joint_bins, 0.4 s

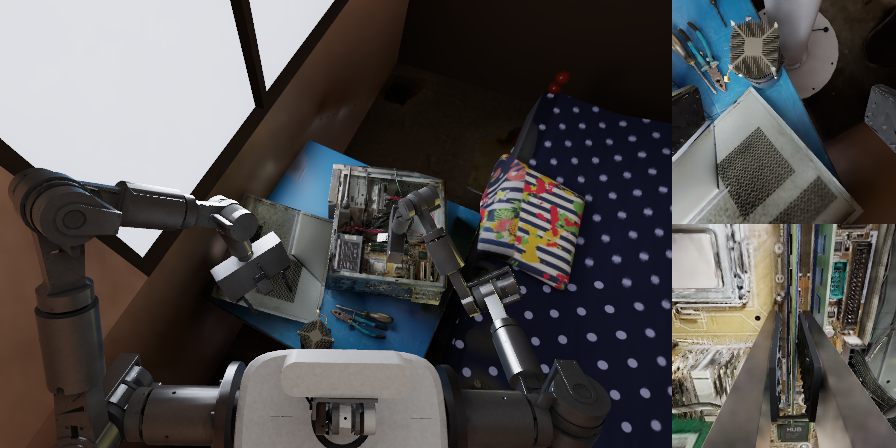R joints 148 -88 -124 -58 31 107 -55, 518 -186 46, 0 0 -100, 99 -11 0, 8. L joints 137 -94 48 106 6 42 102, 265 168 333, -33 -24 -91, -60 80 0, 94. Camera 7 20 1339, 42 -1 -91, 1 -100 2

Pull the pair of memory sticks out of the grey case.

129 127 129 129 127 130 127 0 128 128 128 128 128 128 128 255
